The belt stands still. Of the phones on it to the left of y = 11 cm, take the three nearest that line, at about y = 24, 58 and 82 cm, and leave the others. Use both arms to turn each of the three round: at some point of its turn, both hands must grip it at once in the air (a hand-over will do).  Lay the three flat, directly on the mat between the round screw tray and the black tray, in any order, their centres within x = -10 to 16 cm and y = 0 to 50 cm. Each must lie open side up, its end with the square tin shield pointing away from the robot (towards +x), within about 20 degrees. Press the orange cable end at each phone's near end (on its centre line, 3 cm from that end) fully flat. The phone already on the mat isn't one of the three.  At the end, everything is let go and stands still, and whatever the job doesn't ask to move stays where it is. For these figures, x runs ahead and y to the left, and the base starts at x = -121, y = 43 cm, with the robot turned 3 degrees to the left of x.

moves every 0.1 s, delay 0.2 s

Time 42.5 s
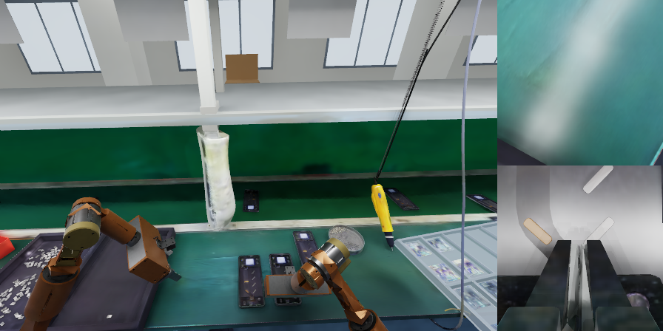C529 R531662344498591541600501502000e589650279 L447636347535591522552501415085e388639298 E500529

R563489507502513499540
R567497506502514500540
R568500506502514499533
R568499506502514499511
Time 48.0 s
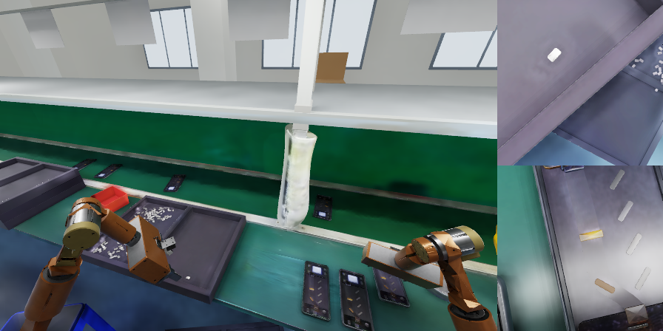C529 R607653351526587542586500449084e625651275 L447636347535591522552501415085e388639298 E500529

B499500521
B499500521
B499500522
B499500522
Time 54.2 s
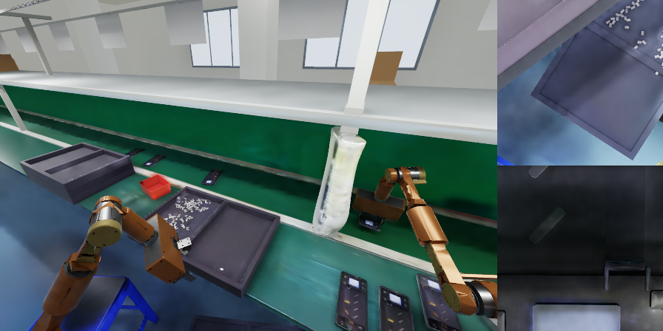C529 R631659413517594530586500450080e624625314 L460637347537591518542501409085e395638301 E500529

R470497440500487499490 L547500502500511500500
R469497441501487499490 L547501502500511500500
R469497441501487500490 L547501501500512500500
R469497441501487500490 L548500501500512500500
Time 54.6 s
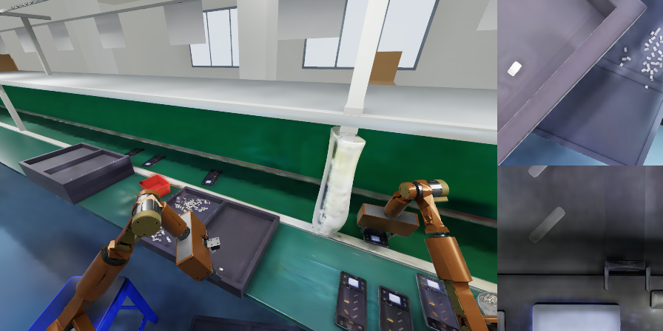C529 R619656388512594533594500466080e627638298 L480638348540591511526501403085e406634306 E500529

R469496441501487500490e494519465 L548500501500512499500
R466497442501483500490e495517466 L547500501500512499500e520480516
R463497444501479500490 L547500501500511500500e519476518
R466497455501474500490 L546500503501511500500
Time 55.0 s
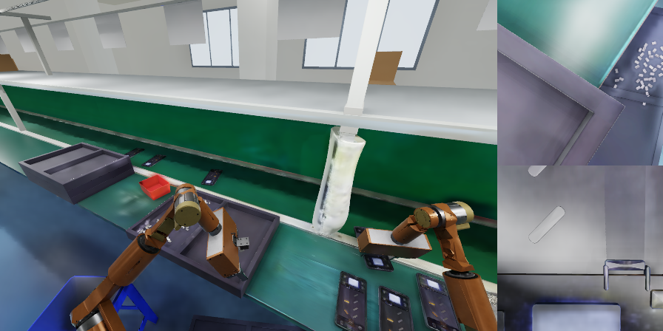C529 R605654363505593536599500487080e627647283 L500638348542591504508500400085e417628310 E500529

R468498464502470500490 L547499502501512500500
R473499478502470501490 L547500501500512500500
R477500488502471501490 L547500501500512500500e527468514
R479500494502470501490 L547501500500511500500e526465514
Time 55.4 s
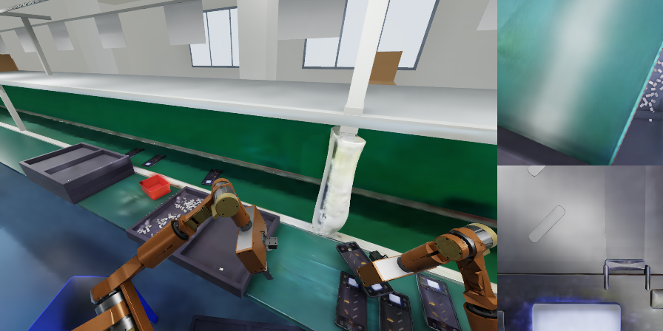C529 R590653345489592537596500528079e629650273 L519639349542591497491501400085e428618316 E500529

R481500496502470501490 L546501502501510500500
R481500497501470502490 L542506500500509500500
R481500498501470502490 L537510497500507500500
R481500499501471502490 L526511496500504500500e515483501
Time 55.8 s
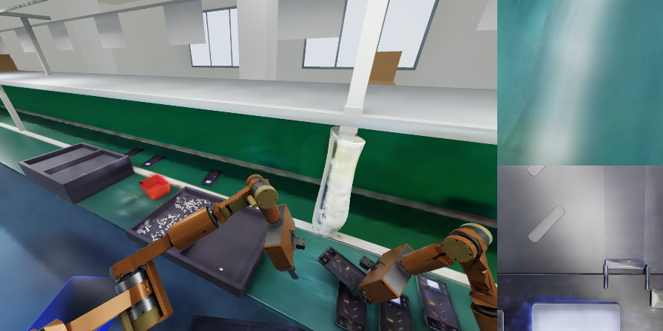C529 R581653342472591531574500567079e635649273 L539640350541591490475501403085e440606320 E500529

R481500498501472502490 L517511496e506487503
R485500498501478502490e508492513 L510509499
R489500499500484502490e507494511 L507508499
R496500500500492501490 L504504499
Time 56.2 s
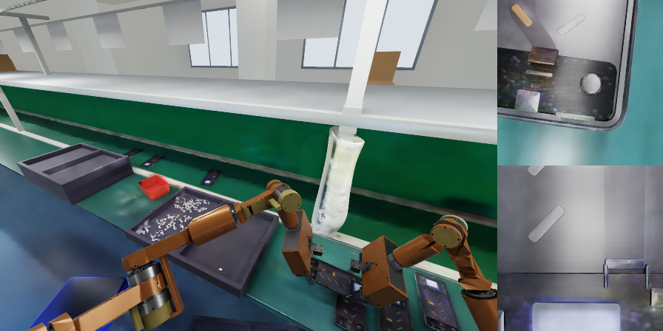C529 R573653341459589517539501592079e638646278 L549645348540591488470500405085e447599319 E500529

R499499501 Le497497504
Le496497504
hold
hold
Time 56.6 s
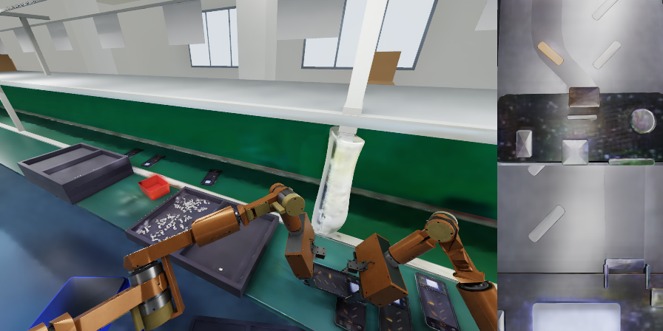C529 R572653341456589512529501596079e640645280 L550647348540591487469500405085e448598319 E500529

hold
hold
hold
L503495501501499503500
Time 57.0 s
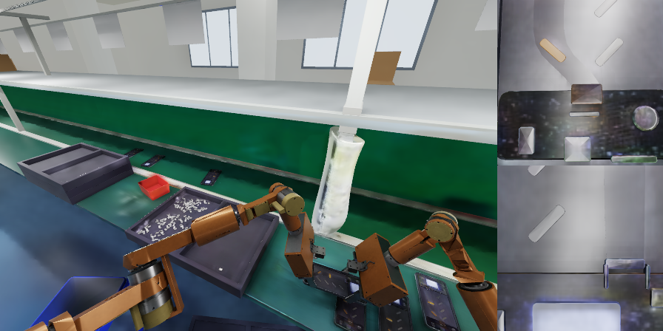C529 R572653341456589512529501596079e640645280 L550647348540591488469500405085e449597319 E500529

L507491503502498507500
L506497502495499506500
L503505500488500504500e524461499
L501509499488500504500e523449501
L500507503491500503500
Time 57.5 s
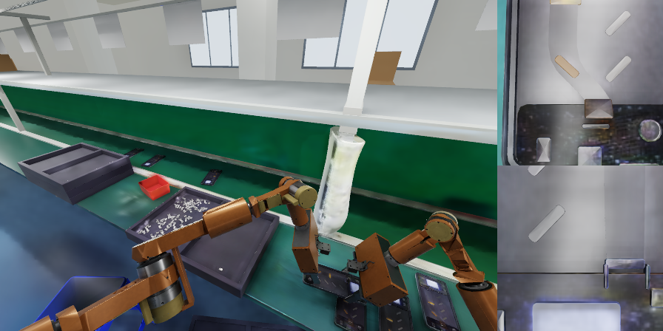C529 R572653341456589512529501596079e640645280 L552646348533593483471493405085e456589318 E500529

L498503498496499502500
L497500492e486490513
L497503493508500498500
L497506500516501495500
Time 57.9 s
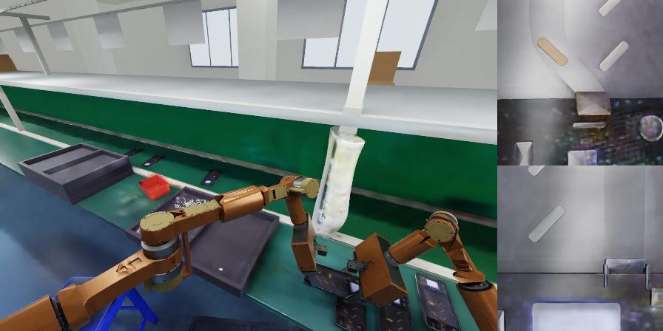C529 R571653340456589512529501596079e640645280 L551649347530592474472482406085e460575319 E500529

L497505503512501496500
L499503504507500498500
L500502503503500499485
L500501501501500500485
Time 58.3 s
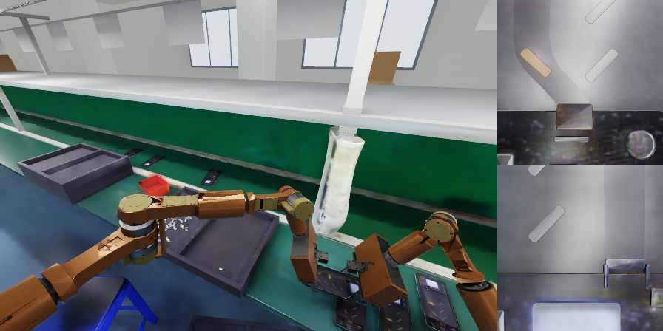C529 R571653340456589512529501596079e640645280 L551650346534593488471498404085e447573328 E500529

L500500500500500500492
L499500500500500500492
L499501500500500500492
hold
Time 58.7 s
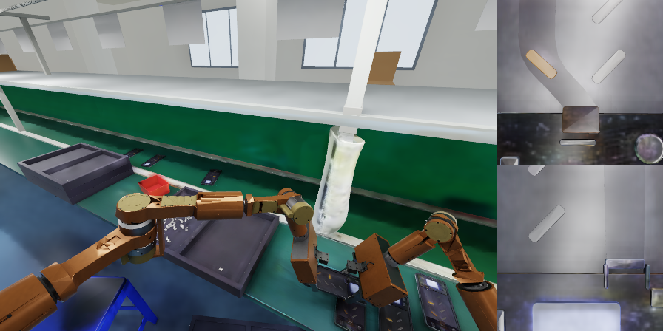C529 R571653340456589512529501596079e640645280 L551650346535593490471500404080e446573329 E500529

hold
R500500500500500500514 L500500500500500500460
R500500500500500500506
R510490497
R521479495500501500500
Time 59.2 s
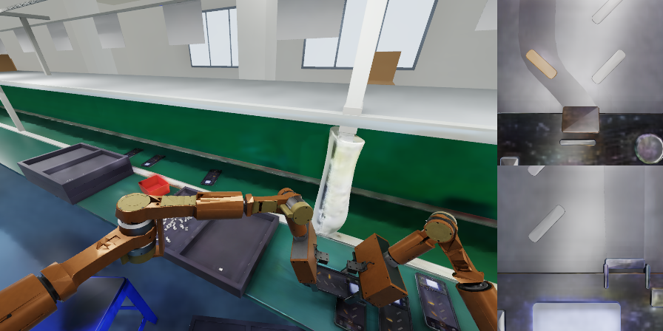C529 R571653340456589512529501596083e640644280 L551650346535593490471500404080e446573329 E500529

R541476501501508501500
R556478506502514503500
R564487509502519504500 L500502499500493499490
R566493512502522504500 L499503498500486499490
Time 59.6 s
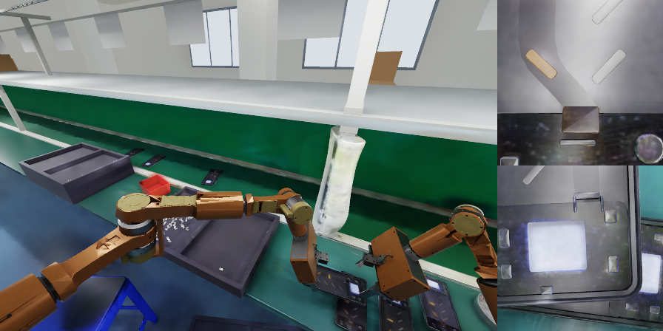C529 R583645341455588517536500593085e646642279 L551650346535593490471500404080e446573329 E500529

R565495513502522504500 L497504497500479499490
R564495513503521504500 L497506497500473498490
R551496510503517502500 L496506496501471498490
R538498507502513501500 L496506496501470498490
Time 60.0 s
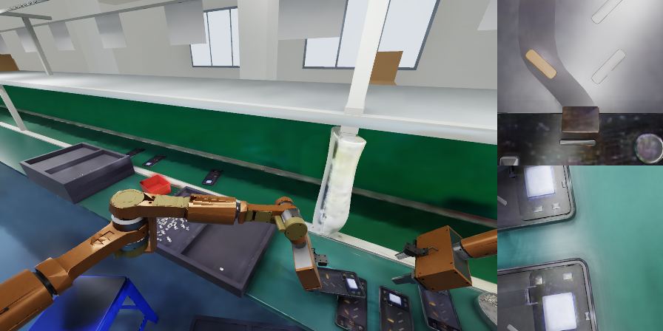C529 R610640346457584534563501578085e658640266 L550652345537593499498500400080e442571331 E500529

R519499504501506501500e509496490 L497505496502471499490
R505500501e507496496 L497506495502471499490
L497506495502471499490
L497506495502471499490
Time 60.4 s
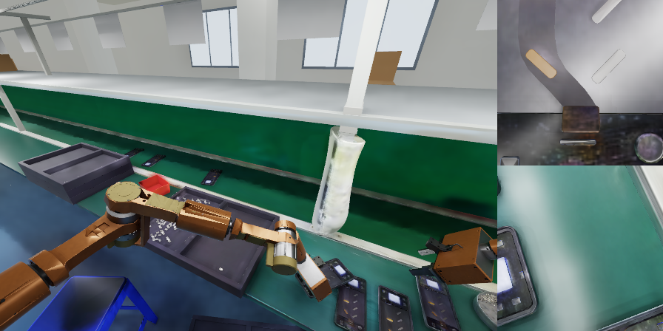C529 R624639349462582543574500567085e663639259 L548655344535592518544501410080e441569332 E500529

L497506495502471499490e517514489
L497507494502472499490e519518487
L498517493501479499490
L499524496501487500490
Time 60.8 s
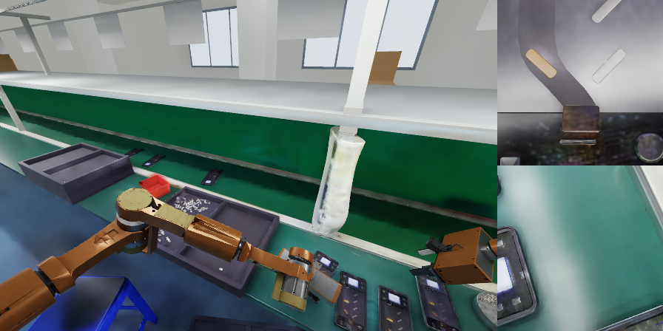C529 R624639349462582543574500567085e663639259 L547657342525590535579502439080e447571329 E500529

L499521497500494500490
L500513498
L500506500500500500514
L500503500500500500506
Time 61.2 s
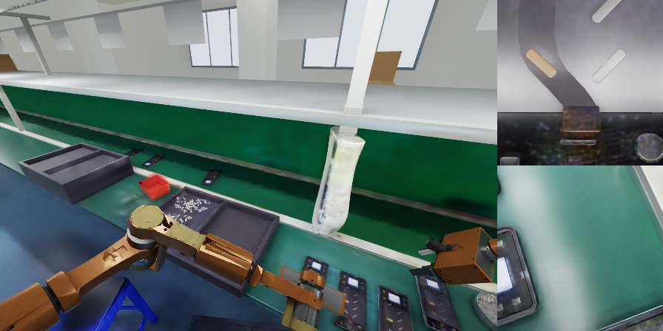C529 R624639349462582543574500567085e663639259 L546665340519590540588502453080e452577325 E500529

L500494500
Re505497498 L500486500
Re506497498 L500486500500500500460
L500490500500500500460
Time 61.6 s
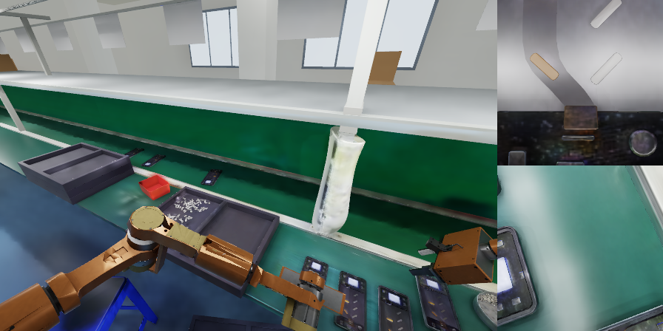C529 R624639349462582543574500567085e663639259 L546664341519590540588502453087e452577325 E500529

L500495500500500500460
L501498500500500500460
L500500500500500500465
L500500500500500500482
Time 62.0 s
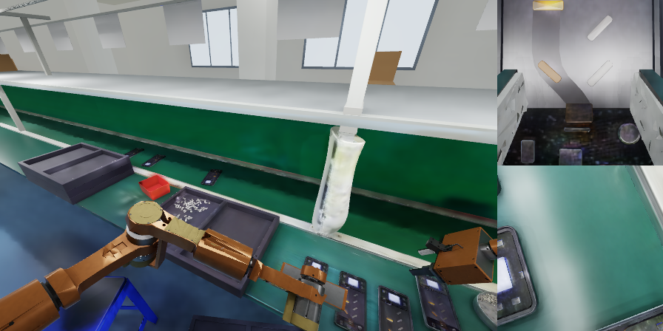C529 R624639349462582543574500567085e664638259 L547661341519590540588502453027e452575325 E500529

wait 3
L500506500
L500512500
L500512500
L500511500
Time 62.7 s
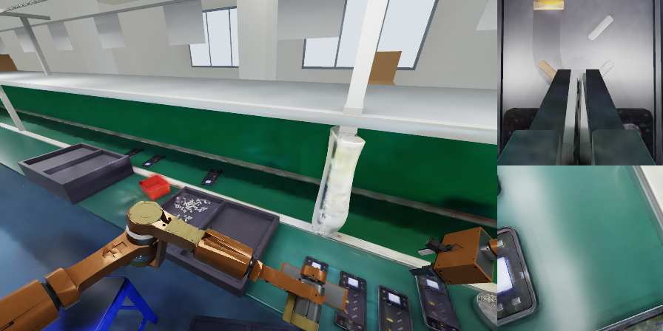C529 R624639349462582543574500567085e665638259 L546662341519590540588502453000e452575325 E500529

L500507499
L500504499
L499503500
hold
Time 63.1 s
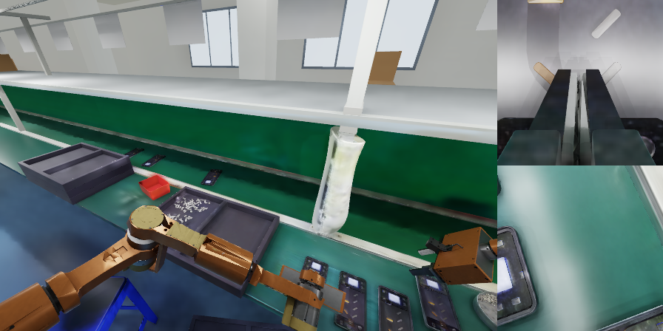C529 R624639349462582543574500567085e665638259 L547664342519589540588502453000e452577325 E500529

hold
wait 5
L499489499
L498477499
L489463499500500500540
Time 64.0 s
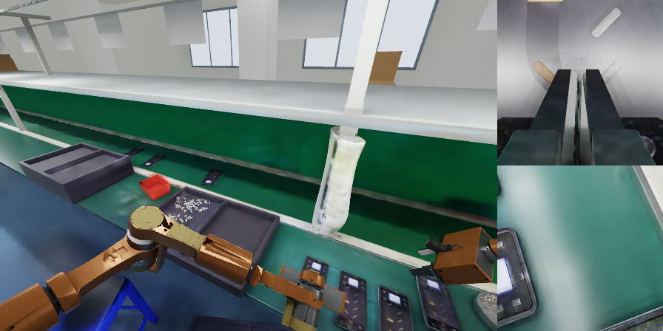C529 R624639349462582543574500567085e665638259 L546664341519590540588502453000e451576325 E500529

L479455499500500500540
L469457499500500500540
L463462498500500500540e465487519
L469471499500500500532e471495514
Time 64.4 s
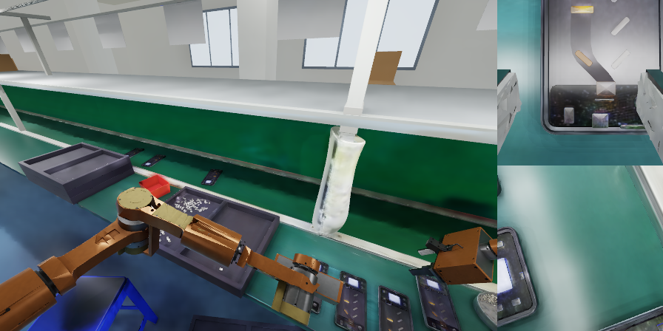C529 R624639349462582543574500567085e665638259 L540650340519590540588502453046e446569330 E500529

L478479499500499500510
L489490500
L497498500
hold
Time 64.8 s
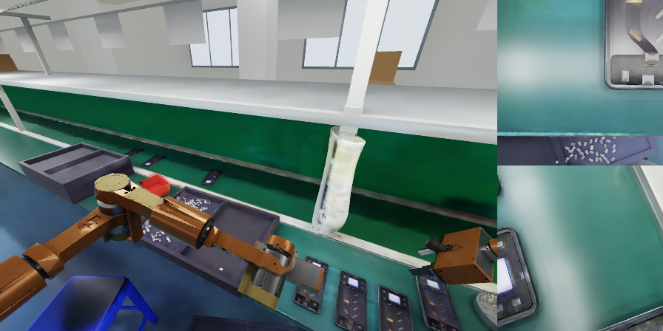C529 R624639349462582543574500567085e665638259 L529639339519590540588502453084e435565335 E500529

hold
hold
hold
hold
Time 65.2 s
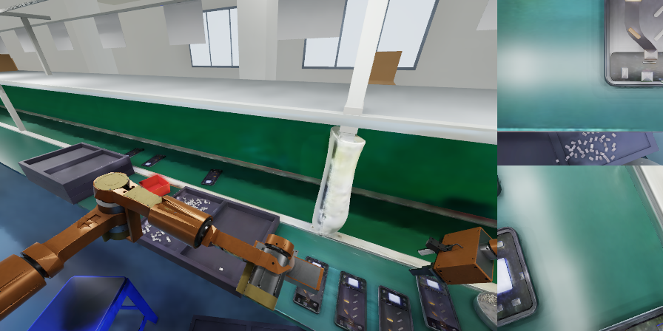C529 R624639349462582543574500567085e665638259 L528638339519590540588502453084e435564335 E500529

hold
hold
hold
hold
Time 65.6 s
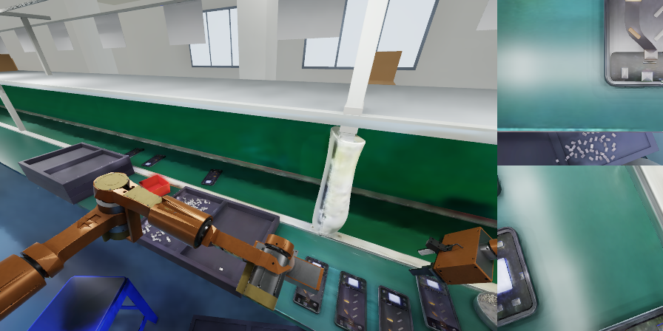C529 R624639349462582543574500567085e665638259 L528638339519590540588502453084e435564335 E500529

hold
hold
hold
hold
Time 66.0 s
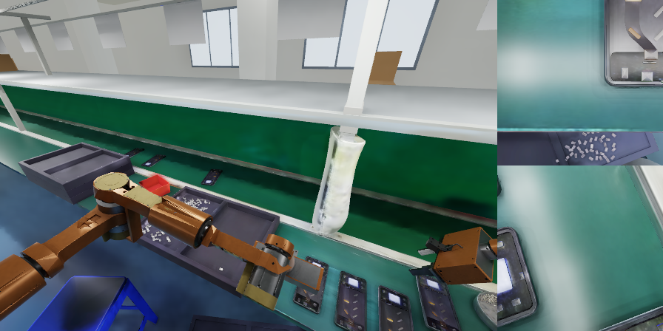C529 R624639349462582543574500567085e665638259 L528638339519590540588502453084e435564335 E500529

done
